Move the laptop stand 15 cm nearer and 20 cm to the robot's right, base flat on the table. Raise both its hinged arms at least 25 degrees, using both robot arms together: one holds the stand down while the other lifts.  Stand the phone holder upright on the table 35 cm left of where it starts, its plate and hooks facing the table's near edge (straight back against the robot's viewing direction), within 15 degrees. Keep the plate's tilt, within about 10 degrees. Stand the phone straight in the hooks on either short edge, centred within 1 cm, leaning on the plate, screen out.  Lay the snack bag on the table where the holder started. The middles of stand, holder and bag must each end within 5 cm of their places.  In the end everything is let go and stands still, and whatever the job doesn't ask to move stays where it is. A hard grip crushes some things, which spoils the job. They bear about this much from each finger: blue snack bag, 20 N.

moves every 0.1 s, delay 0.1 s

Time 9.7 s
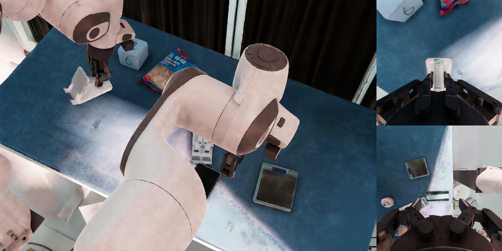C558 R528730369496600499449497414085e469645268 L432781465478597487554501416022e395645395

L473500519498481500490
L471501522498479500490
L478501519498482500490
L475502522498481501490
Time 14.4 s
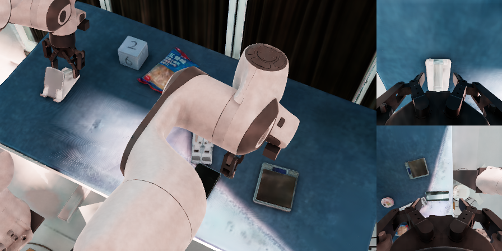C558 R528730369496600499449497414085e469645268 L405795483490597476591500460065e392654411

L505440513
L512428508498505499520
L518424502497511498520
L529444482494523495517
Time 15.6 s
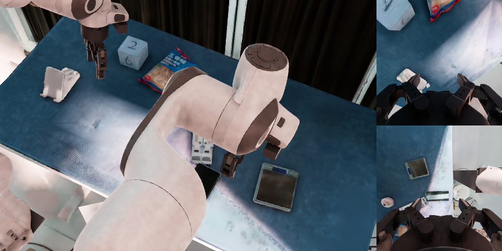C558 R528730369496600499449497414085e469645268 L436772465489596473536478409085e394645395

L540491446491547489500
L540492446489546488500
L539494447488545487500
L539497448486544486500
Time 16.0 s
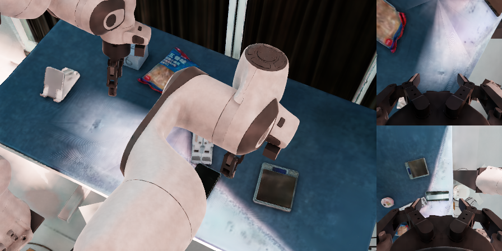C558 R528730369496600499449497414085e469645268 L451772449487595470489469406085e397644391

L539500449485544486500
L540504450482543485500
L542509451480542484500
L544512453477540483500
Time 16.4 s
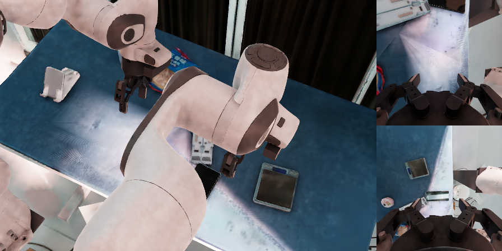C558 R528730369496600499449497414085e469645268 L464773433487592463447462424085e401645391

L546514456475539483500
L548515457473539483500
L549516458473539483500
L551516458472539483500
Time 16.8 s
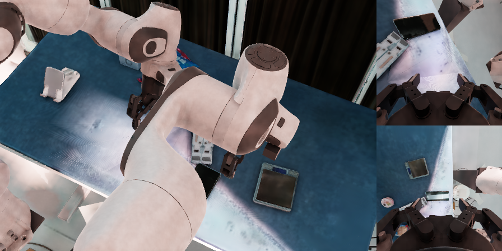C558 R528730369496600499449497414085e469645268 L477778418485585450417461459085e408650397

L552515458472539483500
L552515458472538483500
L552515460472538483500
L550515463473538483500
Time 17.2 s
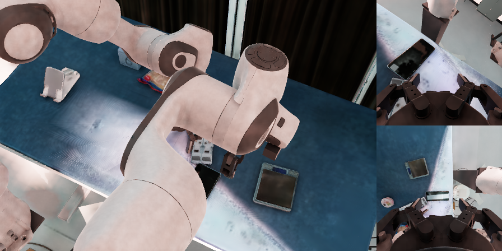C558 R528730369496600499449497414085e469645268 L491783402477574436404471502085e418662407

L548516467474538483500
L542514475478533485500
L535512483481528487500
L523507496487519492500
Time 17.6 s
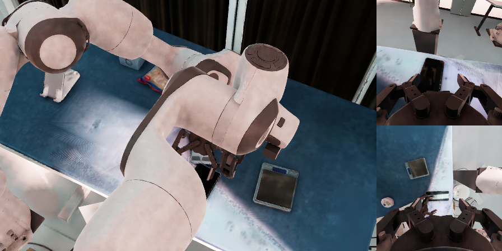C558 R528730369496600499449497414085e469645268 L504788388464563431408491539085e430678412

L513501506492512495500
L505497513496507497500
L501494515498505498500
L499492514499505498500
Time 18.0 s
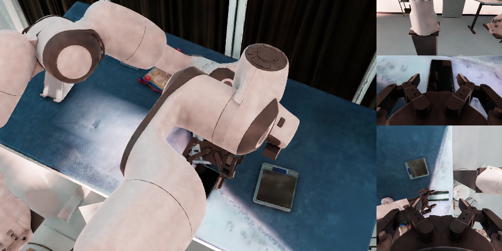C558 R528730369496600499449497414085e469645268 L509791385461559429412498547085e436687413

L498493512499505498500
L498494509498503499500
L499497505
L499500502
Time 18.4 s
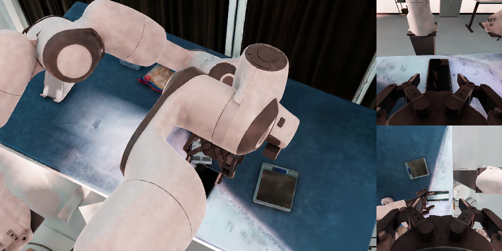C558 R528730369496600499449497414085e469645268 L509789388459559431414499550085e436688414

hold
L500501498
L500500498
hold
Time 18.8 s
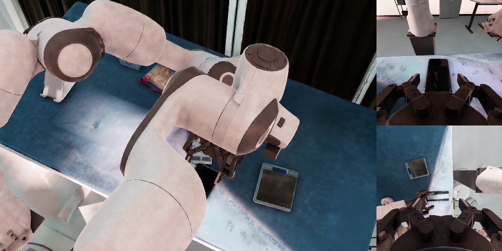C558 R528730369496600499449497414085e469645268 L509789388459558430414500551085e435689415

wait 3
L497506496
L494513492
L493519488
L492522486
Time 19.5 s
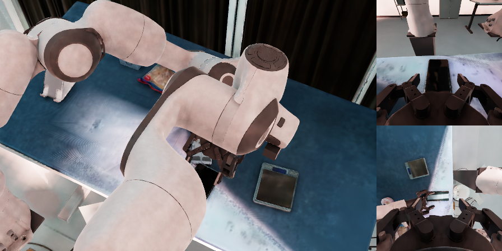C558 R528730369496600499449497414085e469645268 L508790388458557430414500551085e435690415

L494523487
L496521490502499498500
L498519492503499498500
L499516494503499498500
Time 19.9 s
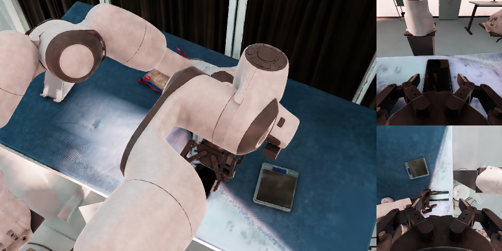C558 R528730369496600499449497414085e469645268 L506794384458556429414499551085e436691415

L499516495502499498500
L499516496502499498500
L499517496
L499516497502499498500
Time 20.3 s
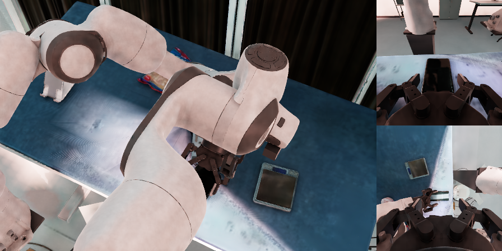C558 R528730369496600499449497414085e469645268 L506797383458557429414499551085e436691415

L499513498
L500511499502499498500
L500509500502499498500
L500509500503499498500
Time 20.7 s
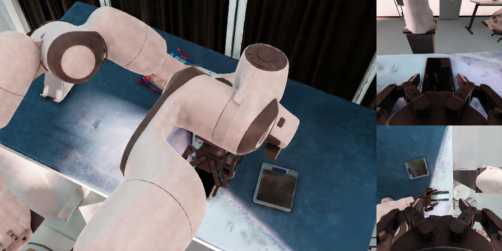C558 R528730369496600499449497414085e469645268 L505798383458556429414500551085e436692415

L500509500503499498500
L499507500
L498503500
hold
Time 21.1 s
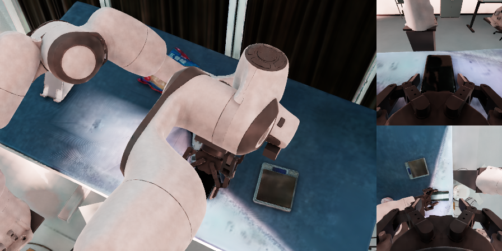C558 R528730369496600499449497414085e469645268 L506801383460558429413500550085e436692415

L499498500
L499498500
L499498500
L499498500
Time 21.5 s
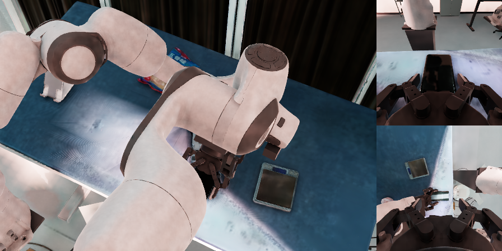C558 R528730369496600499449497414085e469645268 L505801383459559430413500550085e436691415

hold
hold
L501499499
L502499499
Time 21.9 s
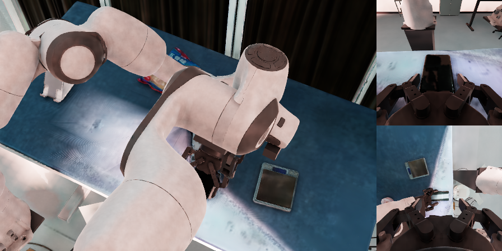C558 R528730369496600499449497414085e469645268 L505801383459560431414499550085e436690414

L502499499
L501499499
L501499499
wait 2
L501500500499500500460
L501500500499500500460
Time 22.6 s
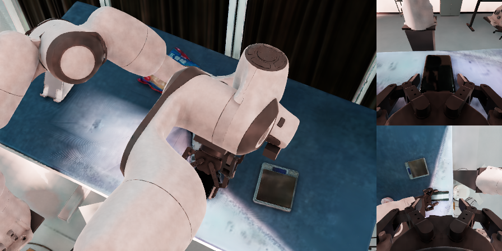C558 R528730369496600499449497414085e469645268 L505800383460559430413500550083e436690414

L501500500499500500460
L500500500499500500460
L500501500500500500460
L500501500500500500460
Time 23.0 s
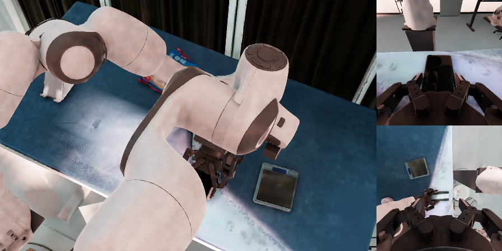C558 R528730369496600499449497414085e469645268 L505800382460559430413500550072e436690414

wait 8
L499490498
L498479496
L490465498501500499490
L481451500503500499490
L469453510506500498490
L459461519509500497490
